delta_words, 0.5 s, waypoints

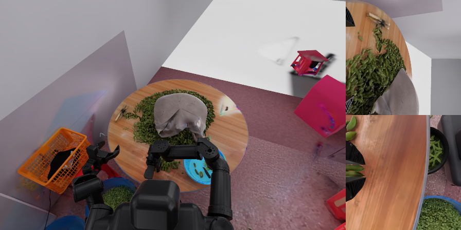R -129 1115 466, 0 100 0, -98 0 20, 20. L -387 919 562, 27 25 93, 96 1 -28, 94. Camera 1147, -1 76 65, 100 1 0

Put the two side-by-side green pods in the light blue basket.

R right 8 up 37 away 2 tipaway 0 close 4
